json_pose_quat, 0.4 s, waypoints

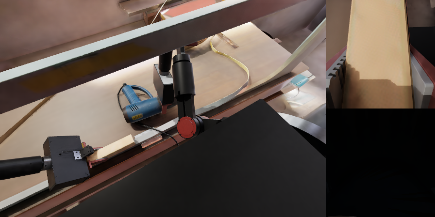R 400 -188 44, -20 20 -96, -94 22 24, 65. L 321 98 59, -2 -66 -75, -100 4 0, 33. Base. Head -29 60. Camera 101 -29 613, 43 -24 -87, -50 -87 -1
{"right": {"position": [0.400, -0.188, 0.044], "rotation": [0.020, 0.607, -0.782, -0.141], "gripper": 0.065}, "left": {"position": [0.321, 0.098, 0.059], "rotation": [0.254, 0.649, -0.674, 0.247], "gripper": 0.033}, "base": [0.000, 0.000, 0.000], "head": [-0.513, 1.050]}

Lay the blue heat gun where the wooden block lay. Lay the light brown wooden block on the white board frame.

{"right": {"position": [0.396, -0.187, 0.029], "rotation": [0.020, 0.603, -0.785, -0.143], "gripper": 0.024}, "left": {"rotation": [0.253, 0.649, -0.673, 0.246], "gripper": 0.000}, "head": [-0.512, 1.049]}
